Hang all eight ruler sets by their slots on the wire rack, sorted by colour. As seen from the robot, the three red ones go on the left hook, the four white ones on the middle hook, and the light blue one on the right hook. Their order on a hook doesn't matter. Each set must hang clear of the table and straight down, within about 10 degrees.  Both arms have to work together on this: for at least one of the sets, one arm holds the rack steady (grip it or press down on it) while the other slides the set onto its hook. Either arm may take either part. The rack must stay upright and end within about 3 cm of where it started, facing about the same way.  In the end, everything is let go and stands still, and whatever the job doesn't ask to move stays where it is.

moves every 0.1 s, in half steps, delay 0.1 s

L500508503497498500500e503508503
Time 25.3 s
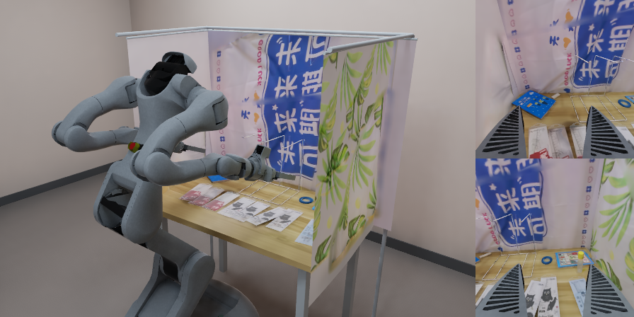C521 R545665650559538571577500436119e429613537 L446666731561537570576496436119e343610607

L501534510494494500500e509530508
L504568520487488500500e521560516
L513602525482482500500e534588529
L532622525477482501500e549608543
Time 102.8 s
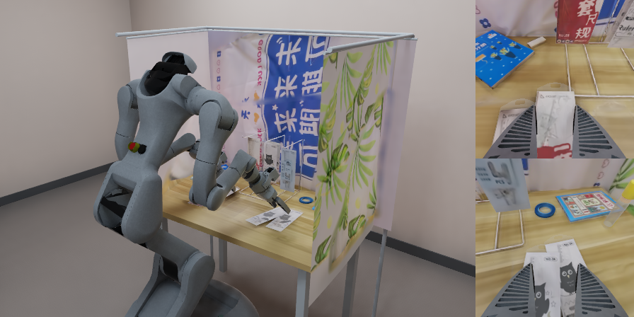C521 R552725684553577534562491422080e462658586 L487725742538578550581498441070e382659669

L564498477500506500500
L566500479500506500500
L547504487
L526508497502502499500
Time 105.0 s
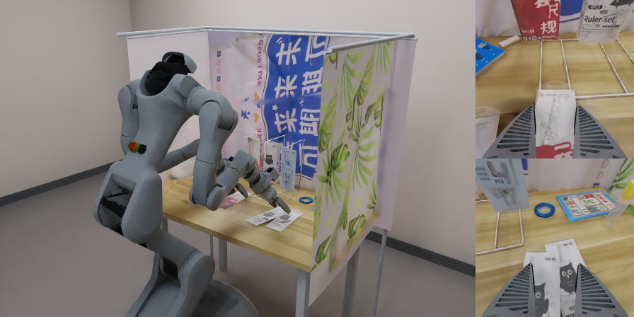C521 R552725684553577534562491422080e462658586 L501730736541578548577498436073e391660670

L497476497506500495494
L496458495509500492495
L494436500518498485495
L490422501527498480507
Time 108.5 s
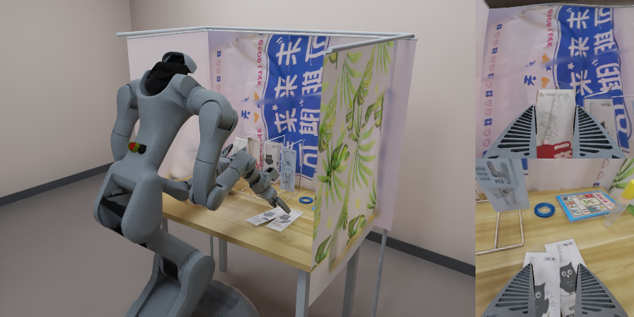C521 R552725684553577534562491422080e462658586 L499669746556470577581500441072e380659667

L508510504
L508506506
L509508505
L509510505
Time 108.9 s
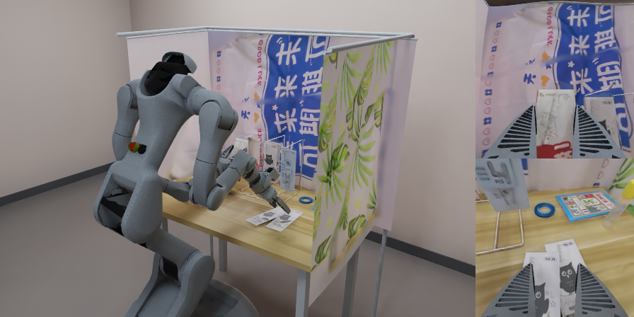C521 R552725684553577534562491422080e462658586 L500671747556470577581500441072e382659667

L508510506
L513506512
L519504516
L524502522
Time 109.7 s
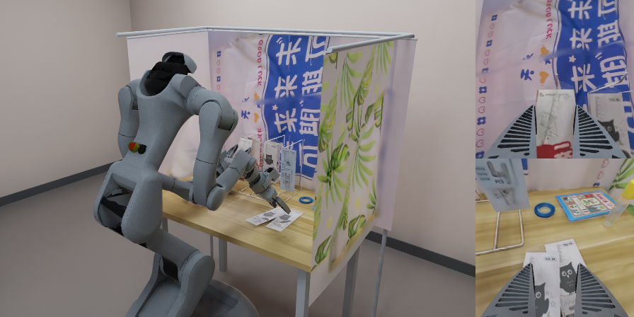C521 R552725684553577534562491422080e462658586 L505673755556470577581500441072e389660672

L507502502
L503502497
L503502497
L503502497
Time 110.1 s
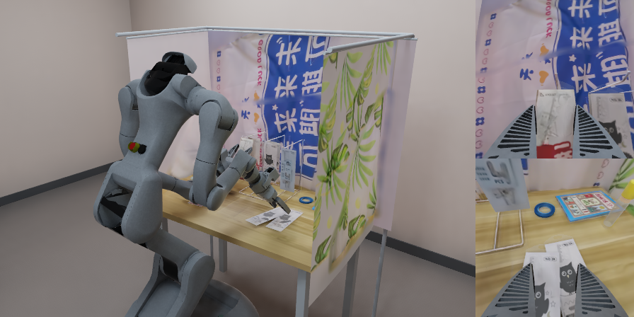C521 R552725684553577534562491422080e462658586 L506673756556470577581500441072e390660673

L503502497
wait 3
R501504502498500501500
R504510502498500504500
R505510503
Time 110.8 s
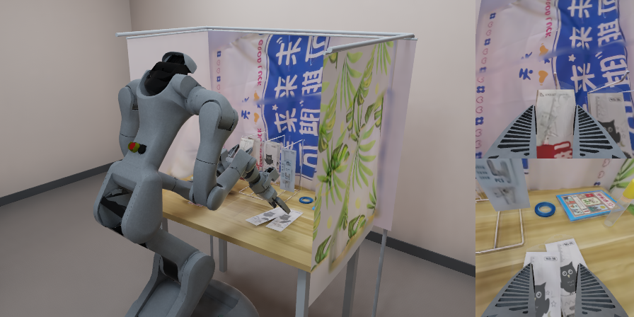C521 R552726684553578533563491423080e463658587 L507673756557470577581500441072e390660673

R503510503
R500510503
R501506502
hold
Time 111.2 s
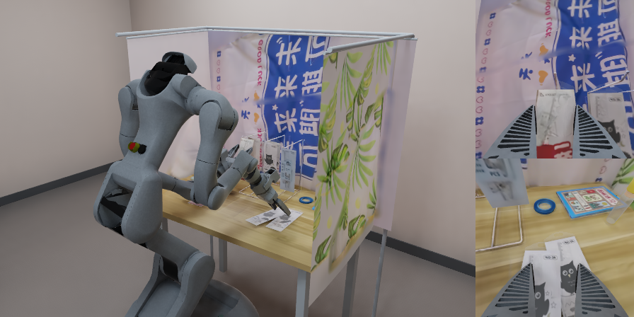C521 R552728684552579533563491423080e463658588 L507673756557470577581500441072e390660673

R503502500
R501504502
hold
R503502500
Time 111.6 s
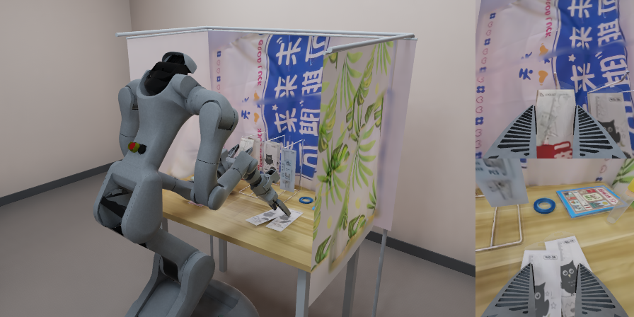C521 R552728684552579533563491422080e464658588 L507673756557470577581500441072e390660673

R500502500
R500500500
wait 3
R500506500
R498510501
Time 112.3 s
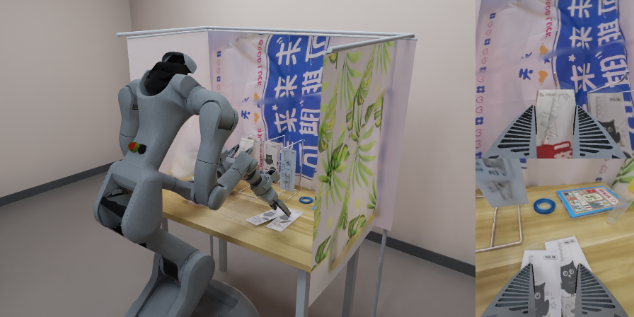C521 R552728685552579533562492422080e464658587 L507673756557470577581500441072e390660673

R488510502
R478510505
R471510506
R467512504
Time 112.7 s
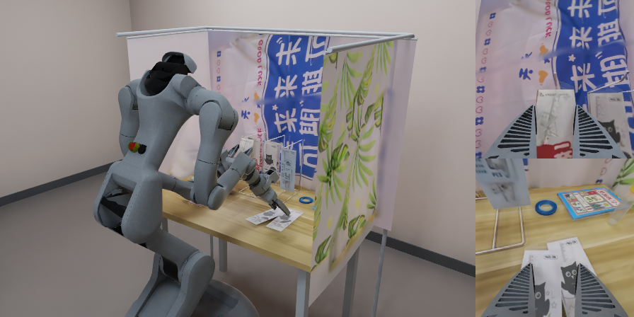C521 R551728686553578534562491422080e463658587 L507673756557470577581500441072e390660673

R467512504
R465512506
R464512504
R464510504
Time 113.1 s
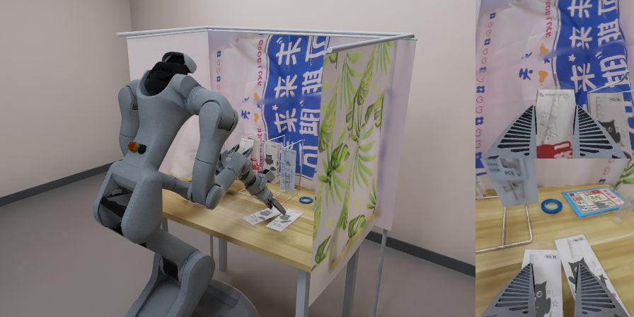C521 R547729689553578534562491422080e460657588 L507673756557470577581500441072e390660673

R474498501
R483488499
R485484510504500505500
R482486525508500506500
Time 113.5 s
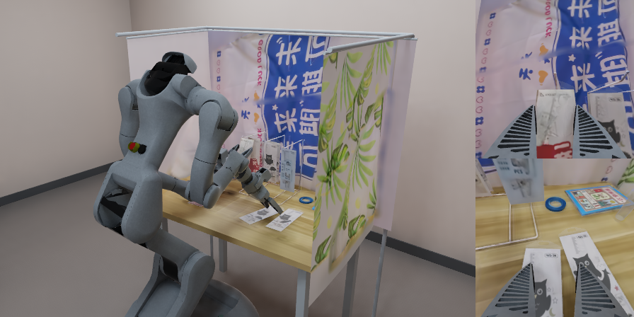C521 R543727689552578534562492422080e458656589 L507673756557470577580500441072e390660673

R480494530507500505500
R483498530505500503500
R491498521
R498498510
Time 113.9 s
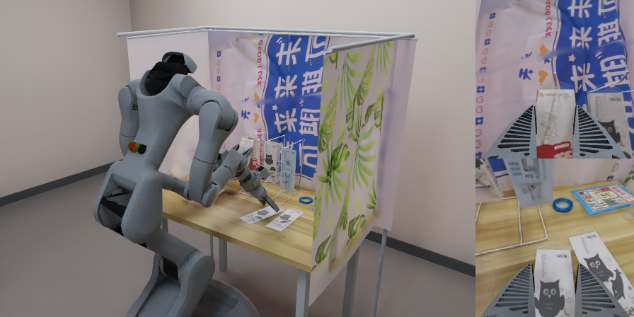C521 R540727694550579536563496422080e457656590 L507673756557470577580500441072e390660673

R500496506
R498496504
R498496504
R498498504
R500498503
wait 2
R503502503
R504506505
R504506502
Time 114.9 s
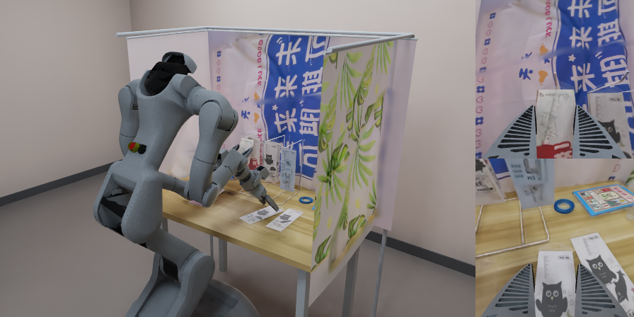C521 R540727695550578537563497422080e457656591 L507673756557470577580500441072e390660673

R506508500498498501500
R507510502
R509510498
R505512496
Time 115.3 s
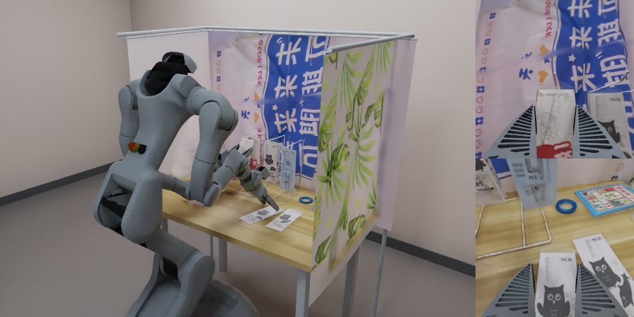C521 R540727696549579538563498423080e459656591 L507673756557470577580500441072e390660673

R503514495
R503510495
R506508495
R505506496
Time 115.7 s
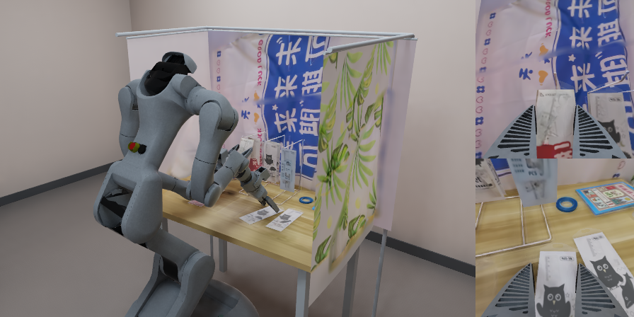C521 R540729696549579538564497423080e459656591 L507673756557470577580500441072e390660673

R505506493
R505506493
R503506495
R503508495
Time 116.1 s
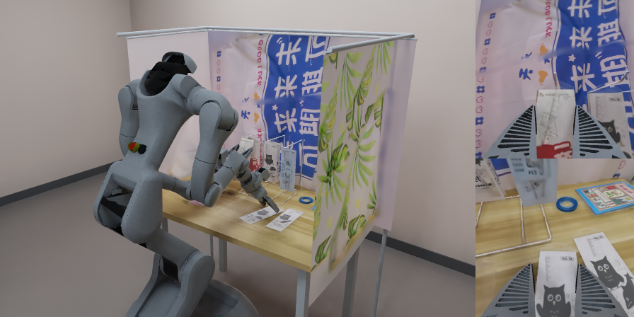C521 R540729696549579538564498423080e459657591 L507673756557470577580500441072e390660673

R503508495
R505506493
R505506493
R505506493
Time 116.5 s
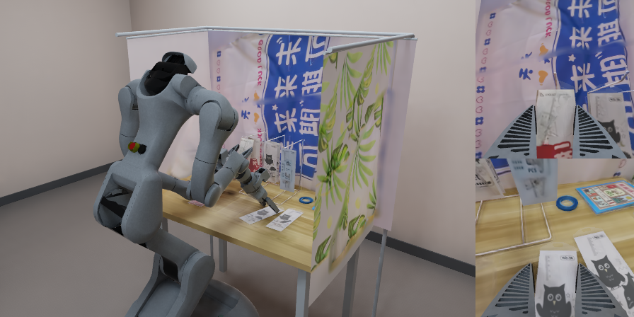C521 R540730696549579538564498423080e459657591 L507673756557470577580500441072e390660673

R505508493
R505508493
R500500500
R500500500500500500500
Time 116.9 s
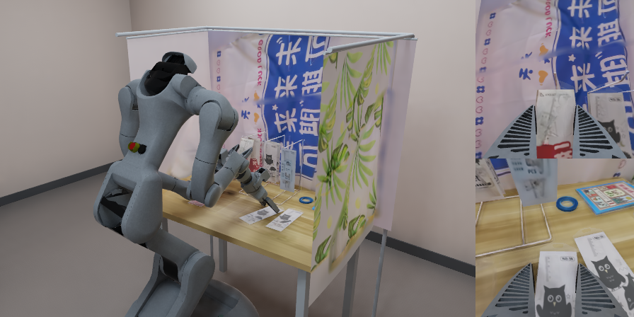C521 R540730697549579538563498423080e459657591 L507673756557470577580500441072e390660673

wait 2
R499502496
R499502496
R497504497
R497504497
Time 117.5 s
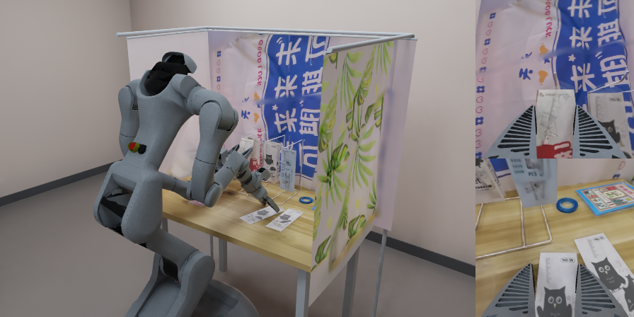C521 R540729697549578538563498423080e459657591 L507673756557470577580500441072e390660673

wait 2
R500504500496500501500
R500504500
hold
R500500500
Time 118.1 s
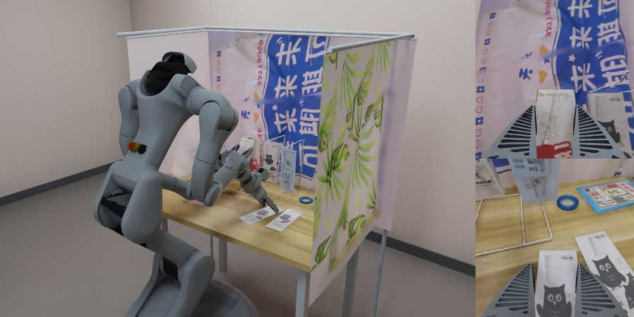C521 R540730697548579537564497423080e459657592 L507673756557470577580500441072e390660673

hold
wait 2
R502502499 L499500498500500500517
R499502498 L499502498500500500517
R499502498500500500495 L489508483492500506511
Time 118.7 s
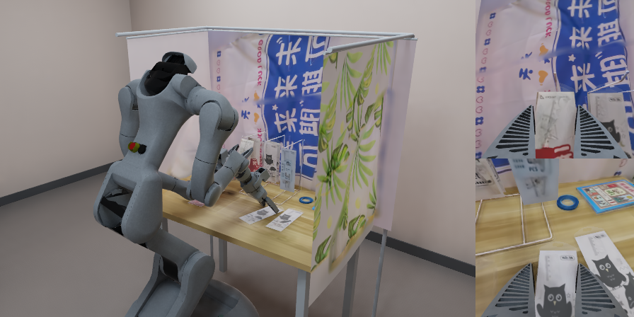C521 R540730697548579537564497423080e459656592 L507673756557470577580500441082e389660672

R499502498500500500495 L480514470483500511500
R499502498500500500494 L459534454473500520500
R497500497500500500494 L444546443467498525500
R496500495500500500494 L433560449463498528500
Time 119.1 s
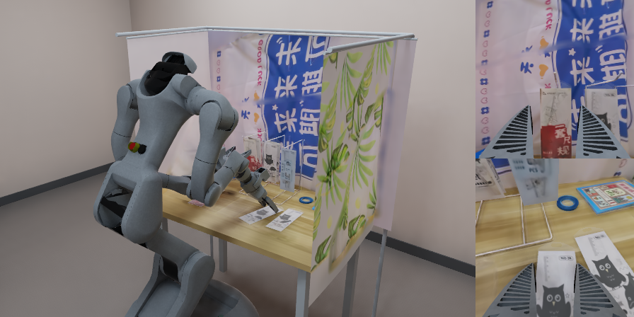C521 R540730697548579537564497423072e459656592 L502675750558485580581499441087e378658665

R497500497500500500494 L429570463461498528500
R497500497500500500494 L426578481461496528495
R496500498500500500494 L426582489462496527495
R497490500500500500494 L424584496462496527500
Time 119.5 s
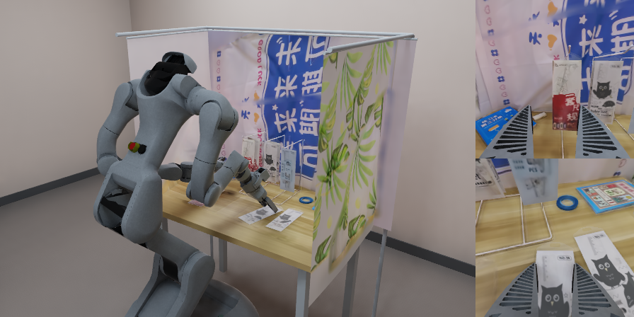C521 R539730696548579537564497423066e459656592 L489689745556518581583498444084e363653655

R499478498500500500495 L425582498462496527500
R501478507500492500507 L426582496462496527500
R503486516500486500500 L428580498464496525500
R511492522500482500500 L442574499467496523500
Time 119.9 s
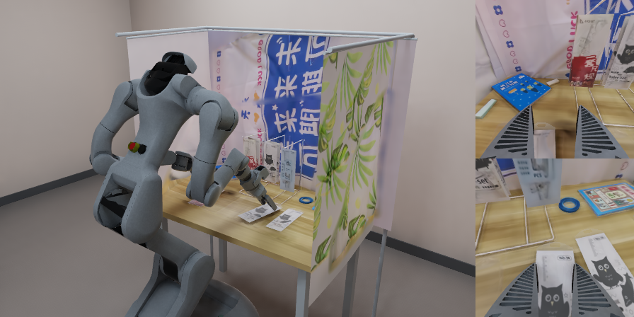C521 R538727697547579539566497425065e460657592 L474705745548548574585497447082e358650652

R515494527502480499500 L457568502470496520500
R516494528500478497500 L475554505476498515500
R518496527499478498500 L486544509480500514500
R518496527499480498500 L492538506483500511500
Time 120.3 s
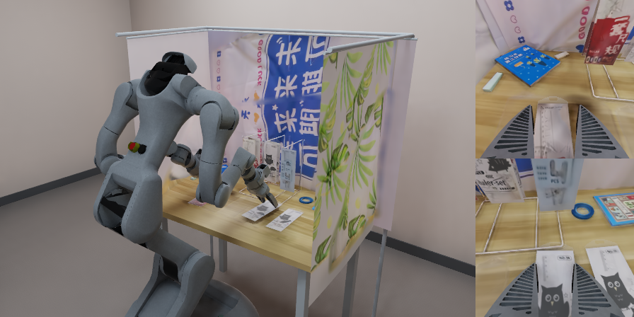C521 R539727703540579545577498436065e469659591 L466719746539567563586498449082e361652654

R519496526500480497500 L496532508489500509500
R515500521500482497500e566508489 L498526507491500508500
R513502518500486497500e559506490 L497522505492498506500
R516502510500494497500 L498514504495498504500
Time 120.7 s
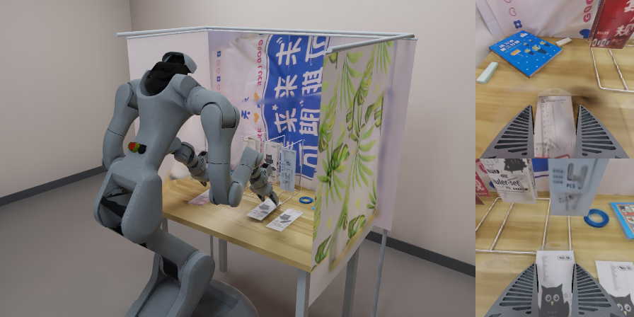C521 R540727707534579550584498446065e479661591 L466725747535574557586498449082e367655657

R511500507 L498512501497500503500
R502500506 L497506503
R501498504 L496504501
R500496506 L496502501
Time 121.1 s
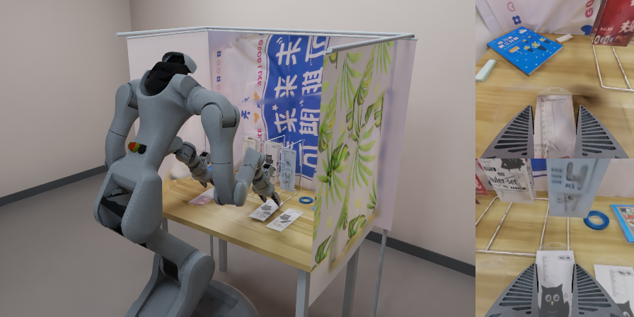C521 R542728708534579551585497448065e483661590 L466726747534576556586498450082e369656658

R500496506 L496502501
R500496506 L496502501
R500496503 L494502500
hold
hold
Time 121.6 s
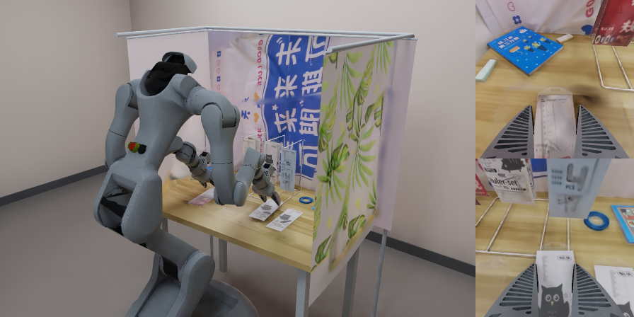C521 R542728708534579551585497448065e483661590 L466726747534576556586499450082e369656658

hold
R501502502500498500514
R500506500500498500512
R502510499500500500508
R502516499
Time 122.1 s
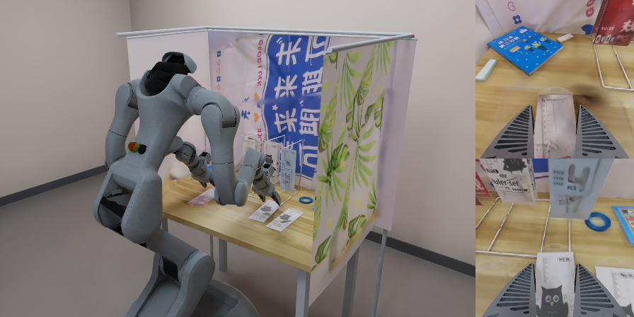C521 R542728709534579552586497449075e483662590 L465726747534576556586499450082e369656658

R500514497
R502508496
R503504495499500498495e516500491
R503504495499500498495e518500490
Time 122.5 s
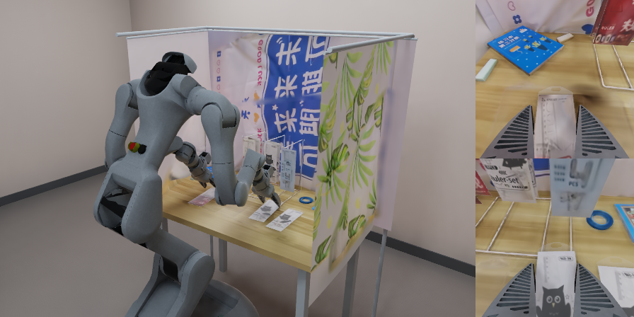C521 R541729709533579552586498449075e484662589 L465727747534576556586499450082e369656658

R506502495499500498494
R500500497500500500494
R497482497506500498494
R493462495510500494494
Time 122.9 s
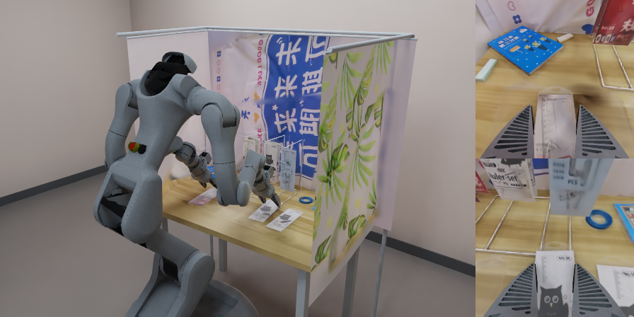C521 R542729708534578552586497449069e485662587 L465727747534576556586499450082e369656658

R483442499518500487495
R474428501527502482495
R467424504533502480507
R461426507536500478500
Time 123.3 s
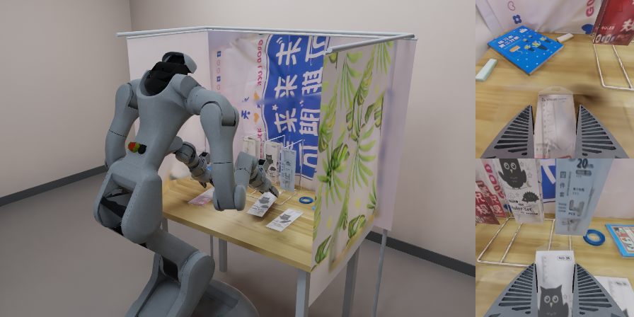C521 R539715710542565563585497448068e481661576 L465727747534576556586499450082e369656658

R461428509539500478500
R461428509539500478500
R460430508537502479500
R461430509537502479500
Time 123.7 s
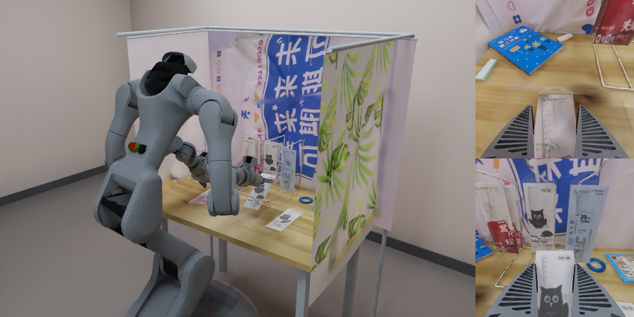C521 R532697714551537578585496447068e476658562 L465727747534576556586499450082e369656658

R464430510539502478500
R466428510539502478500
R474428516539502478500
R485424523540502479500
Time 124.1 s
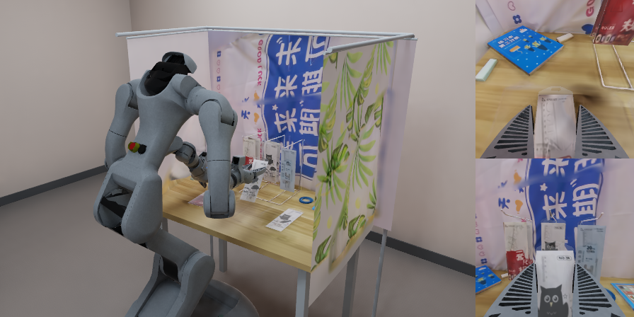C521 R523682717554506584584496446068e473657561 L465727747534576556586499450082e369656658

R501434526536502480500
R515442527531502484500
R519458523524502488500
R520468517518502493500
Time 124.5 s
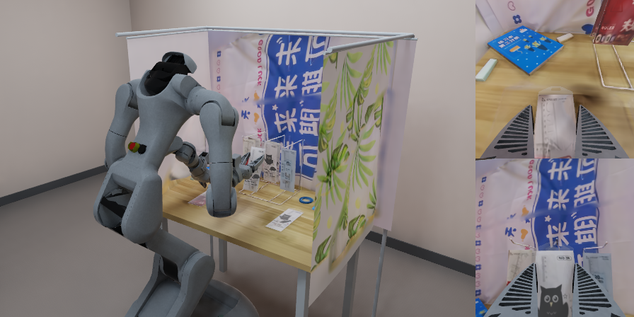C521 R522669721553479582583497445068e475660572 L465727747534576556586499450082e369656658

R515484508510502497500
R511494501
R507500496e493500501
R506500495e493498498
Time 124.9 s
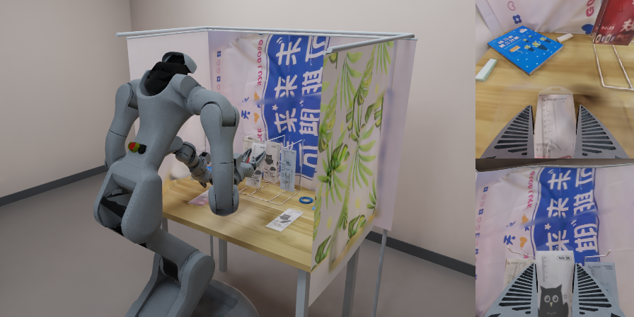C521 R523666724552472580583498445068e476661578 L465727747534576556586499450082e369656658

R509506492
R509506492
R506504495
R503502497
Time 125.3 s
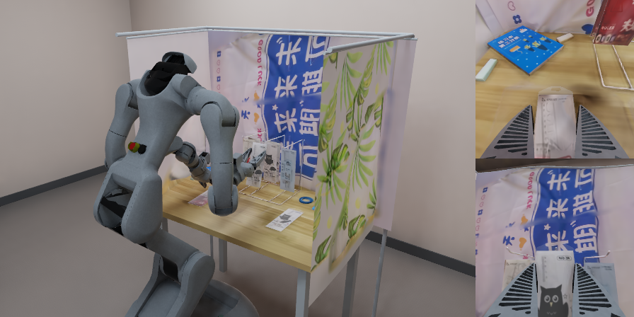C521 R524666724553472580583498444068e476661578 L465727747534576556586499450082e369656658

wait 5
R505498506
R512498514
R511500517
R511502517
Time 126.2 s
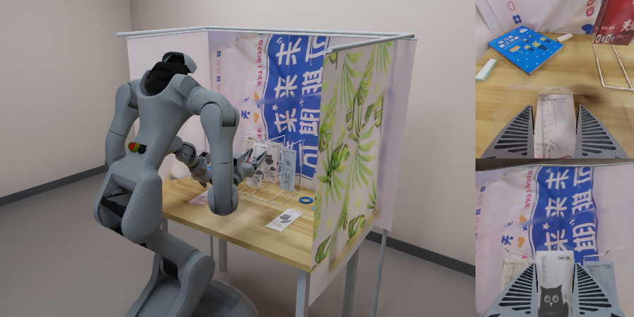C521 R525667724554473580583499444068e476661579 L465727747534576556586499450082e369656658

R510502515
R510502515
R510504515
R510504515
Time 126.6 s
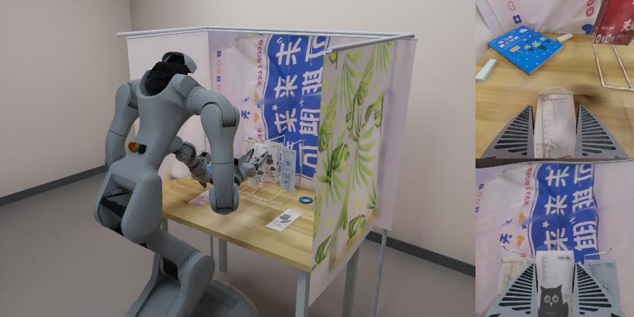C521 R527668727554473580583499444068e477661582 L465727747534576556586499450082e369656658

R510506515
R510506515
R510508515
R510508515
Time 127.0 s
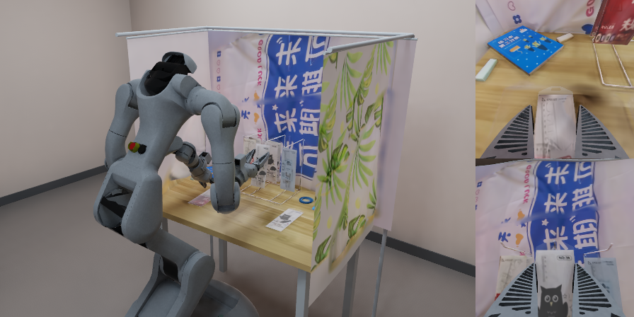C521 R528669729554473580583499444068e477661585 L465727747534576556586499450082e369656658

R511504519
R514498522
R517496530
R521496534
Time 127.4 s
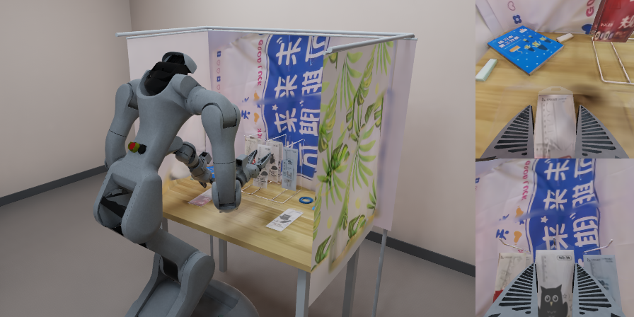C521 R531671732554473580583499444068e479661589 L465727747534576556586499450082e369656658

R520494533
R519494529
R511494517
R505494509
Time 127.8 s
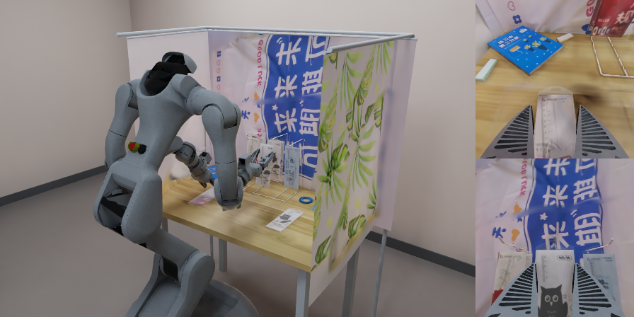C521 R534671737554473580583498444068e480661595 L465727747534576556586499450082e369656658

R501494504
R501494504
R501494504
R501494504
R503496503
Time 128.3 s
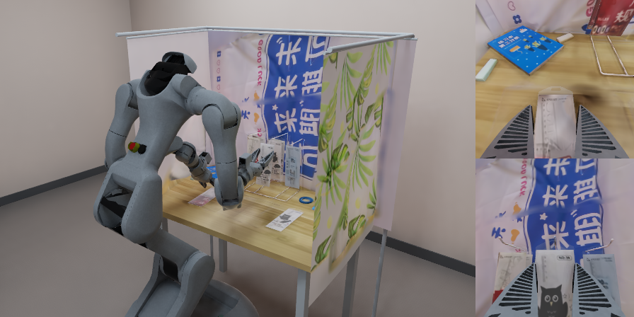C521 R534671737554473580583499444068e481661595 L465727747534576556586499450082e369656658

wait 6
R496502495
R495504491
R490504485
R485504479
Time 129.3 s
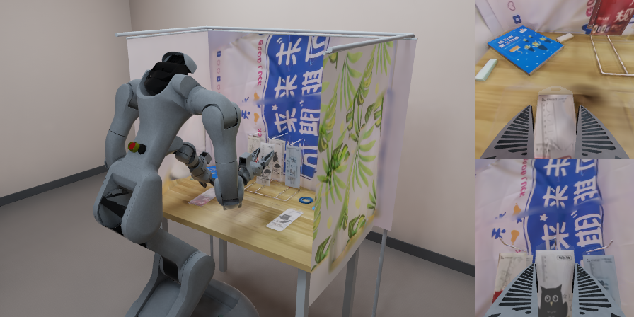C521 R534671737553472580583499444068e481661595 L465727747534576556586499450082e369656658

R485498482
R487494485
R492490491
R496490495
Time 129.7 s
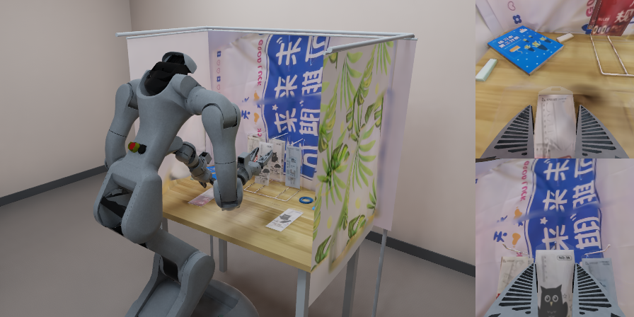C521 R533668734553472580583499444068e480661592 L465727747534576556586499450082e369656658

R497494500
R498498501
hold
R499504498
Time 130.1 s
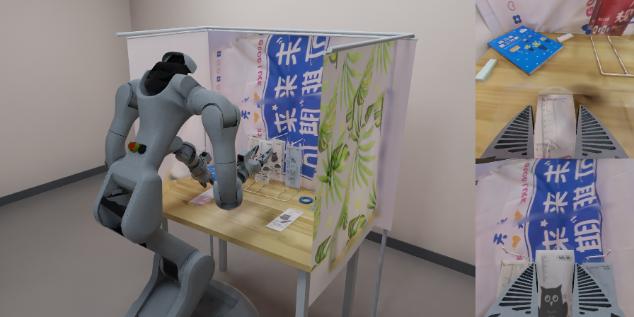C521 R533666735553472580583499444068e480661590 L465727747534576556586499450082e369656658

R499506498
R499508498
R497508497
R497508497
R499506498
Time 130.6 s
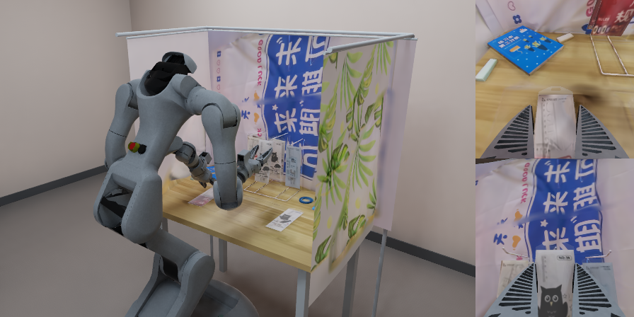C521 R532666735553472580583499444068e480661590 L465727747534576556586499450082e369656658

hold
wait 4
R506504500
R508506501
R509504505
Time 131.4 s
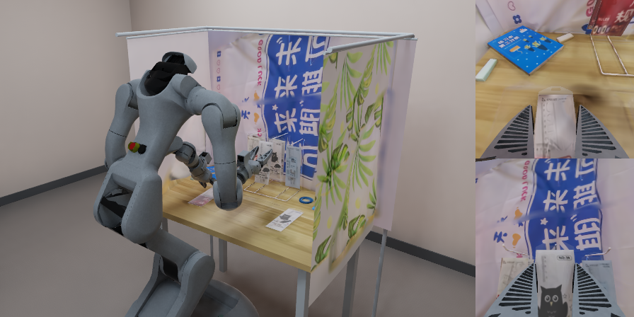C521 R533668734553473580583498444068e480661590 L465727747534576556586499450082e369656658

R509496511
R509494514
R509492514
R506492510
